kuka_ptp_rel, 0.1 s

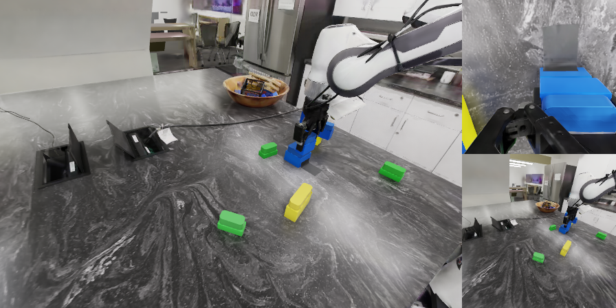R joints -3 -4 -6 -129 -1 125 8, 503 -84 75, -1 0 -100, 30 95 -1, 63. Camera 382 576 464, 43 -69 -57, -83 -55 4

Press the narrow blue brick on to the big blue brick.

PTP_REL {A1 -0.01, A2 0.23, A3 -0.01, A4 -0.18, A5 0.03, A6 0.42, A7 -0.03}
GRIP(23.8)
